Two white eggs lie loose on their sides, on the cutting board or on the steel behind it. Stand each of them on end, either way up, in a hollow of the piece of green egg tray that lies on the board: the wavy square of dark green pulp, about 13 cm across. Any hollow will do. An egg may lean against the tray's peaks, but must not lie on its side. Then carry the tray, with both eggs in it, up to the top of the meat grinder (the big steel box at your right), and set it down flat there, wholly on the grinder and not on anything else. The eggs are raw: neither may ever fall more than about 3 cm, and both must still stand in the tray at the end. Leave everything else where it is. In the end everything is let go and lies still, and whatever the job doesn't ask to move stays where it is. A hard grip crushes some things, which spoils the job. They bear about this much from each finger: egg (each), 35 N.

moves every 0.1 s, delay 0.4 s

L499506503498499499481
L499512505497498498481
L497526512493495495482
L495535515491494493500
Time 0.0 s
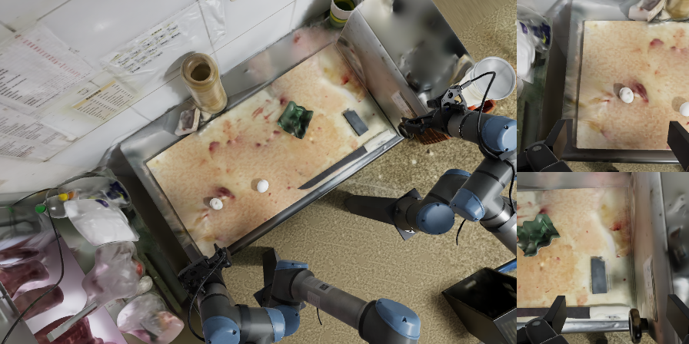C588 R622761310475589537584501555088 L461756202471587540583501556087

L493550523486491489500
L493558525485490487500
L493564529483488485500
L492563529484489486500
L492562530485489485500
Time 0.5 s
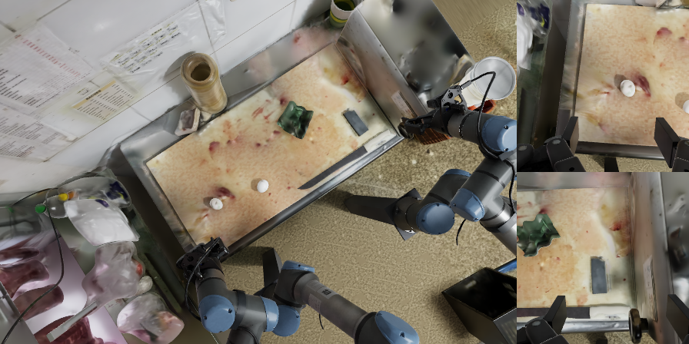C588 R622761310475589537584501555088 L460766206475592530579501561069

L493563529486489484500
L493563529486488483500
L493563529486488483500
L493562529487489483500
L493562529488489482500
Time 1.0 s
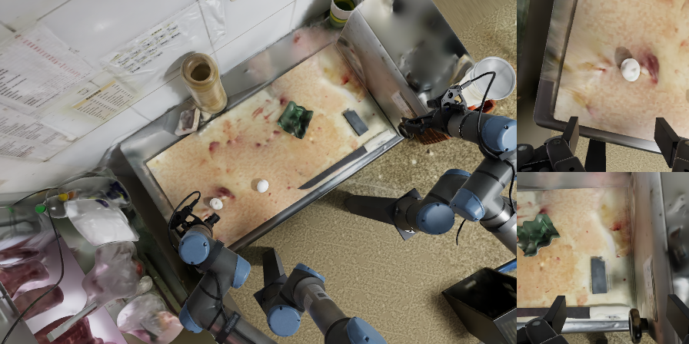C588 R622761310475589537584501555088 L456794219494600504568501573069

L494555526490490484500
L494548523491491486500
L497532516494494490500
L497523512496496493500
L500510505499499497500
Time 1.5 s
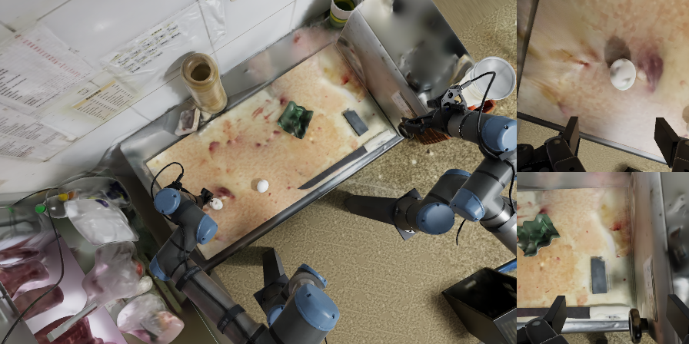C588 R622761310475589537584501555088 L453822231523596485554500584069

L499505502
hold
hold
hold
L501504500498499497500
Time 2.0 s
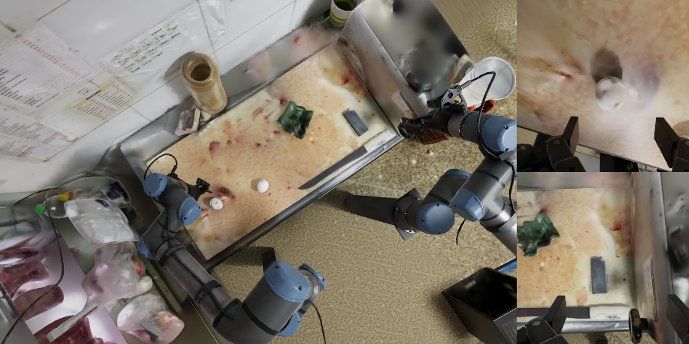C588 R622761310475589537584501555088 L452834237536591481547500588069

L502509499497499495500
L504521497494499489500
L505529495492499485500
L508538494490498481500
L511541492489498480500
L513536492492499485500
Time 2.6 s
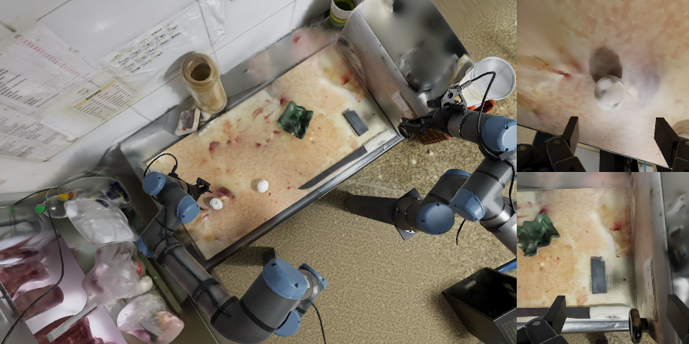C588 R622761310475589537584501555088 L452836237540589479547500588069

L513529492494500489500
L512519493497500495500
L511516494498500496500
L506508497
L503504499
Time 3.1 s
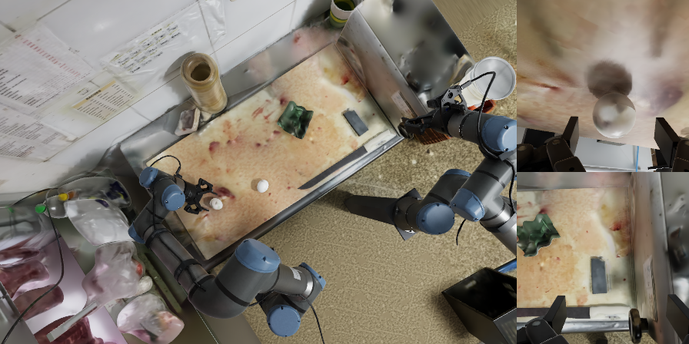C588 R622761310475589537584501555088 L456851234561573469545501589069

hold
hold
L501501500500500500475
L501501500500500500475
L501500500500500500477
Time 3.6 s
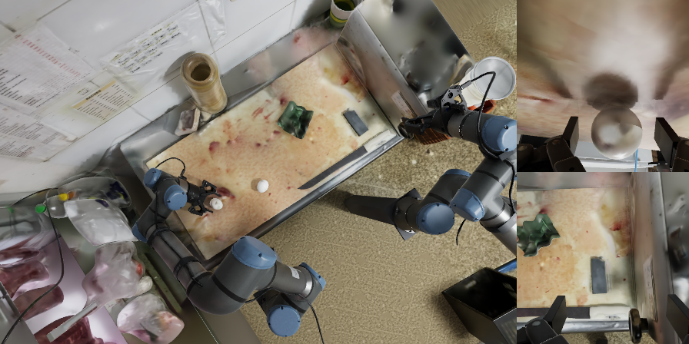C588 R622761310475589537584501555088 L459856232564570467545501589069

L500499500500500500494
hold
hold
L499494501
L498489501501500501500
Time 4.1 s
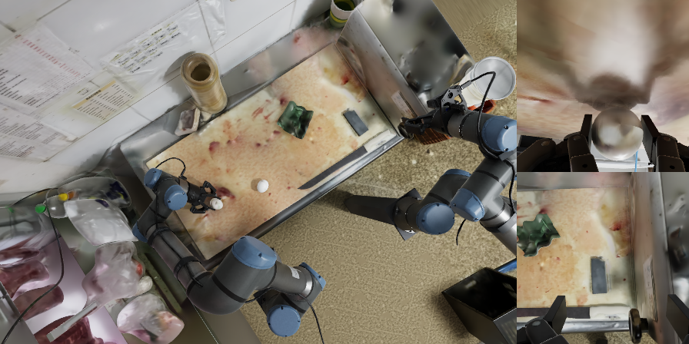C588 R622761310475589537584501555088 L460856232564570467545501589045

L498484501501500502500
L498484501501500503500
L499489500
L499495500
hold
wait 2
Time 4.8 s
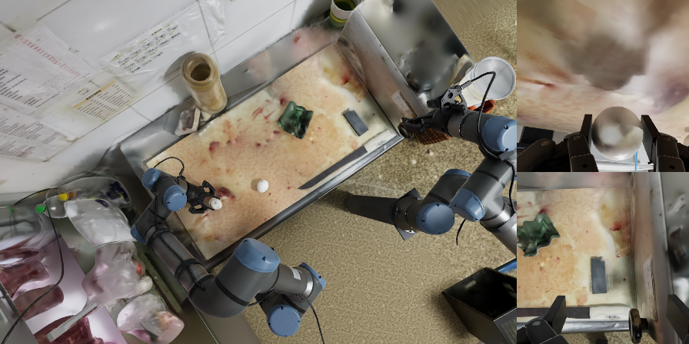C588 R622761310475589537584501555088 L459851233562571468545501589045

L498493501501500501500
L498486501501500502500
L501476506503500505500
L506470511504500507500
L522471524507500512500
L535476534508499514500
L549484543509499517500
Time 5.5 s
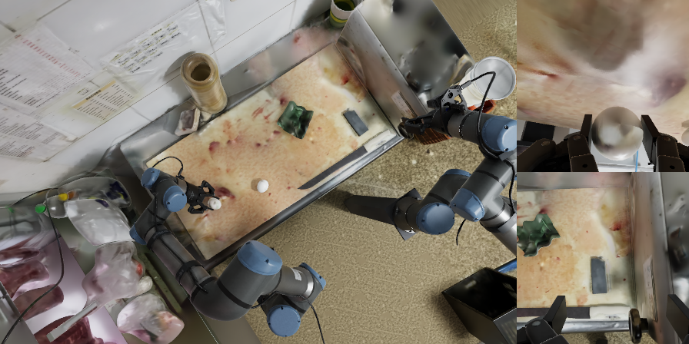C588 R622761310475589537584501555088 L459847233561573468545501589045

L552488545509500517500
L556492546509500517500
L556494546508500516500
L556496546508499516500
L556497546508500516500
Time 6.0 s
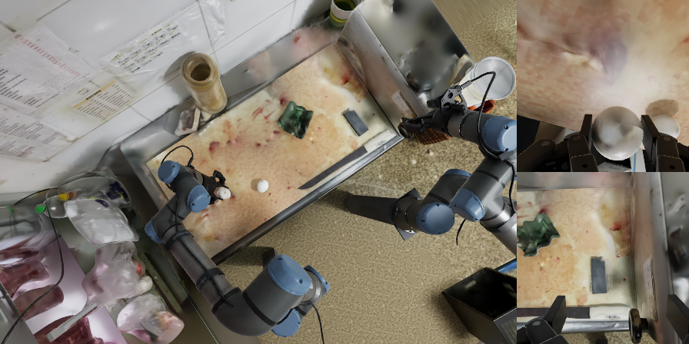C588 R622761310475589537584501555088 L471837246545587478545500590045

L556497546509500516500
L556496546508500516500
L556496546508500517500
L555497546508500517500
L555498546508500516500
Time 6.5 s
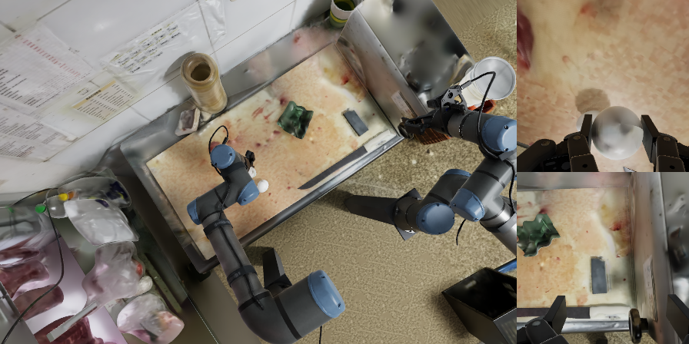C588 R622761310475589537584501555088 L496834268521597490544500590045

L555498546508499516500
L555498546508499516500
L555498546508500516500
L548498540507500514500
L542499535506500512500
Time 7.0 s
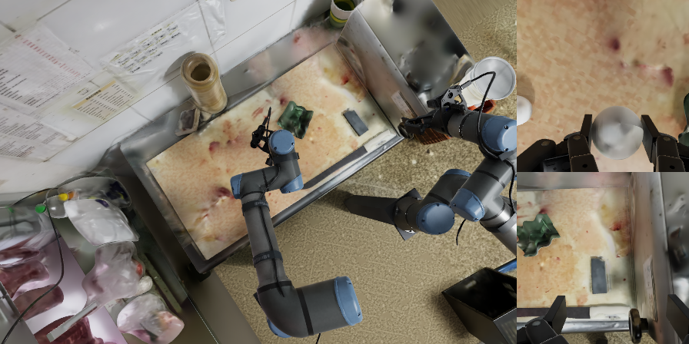C588 R622761310475589537584501555088 L521832289495600503544500590045

L528500523504499509500
L520501517502500506500
L509502507
L504503503
L500502500
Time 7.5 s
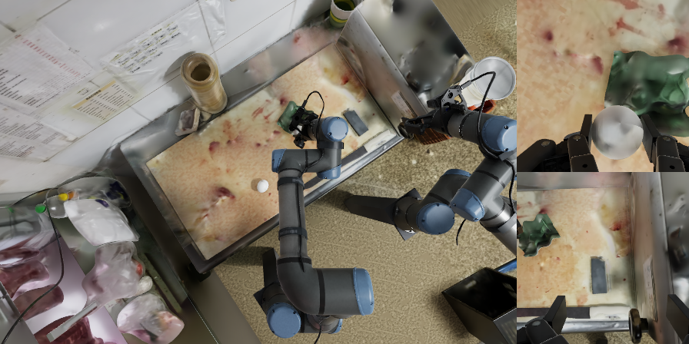C588 R622761310475589537584501555088 L542830307473595514544500590045

L500502500
L500502500
L500503499
L500502499
hold
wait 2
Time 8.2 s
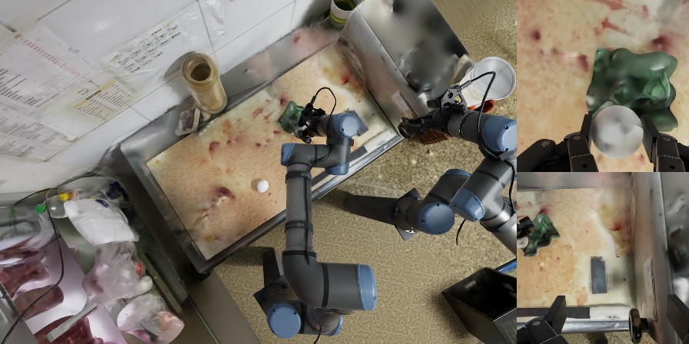C588 R622761310475589537584501555088 L546830310469594515544500590045

L496502502502500503500
L492504503503500506500
L483510507506500513500
L477513509508500517500
L472517511510500521500
L471517511511500522500
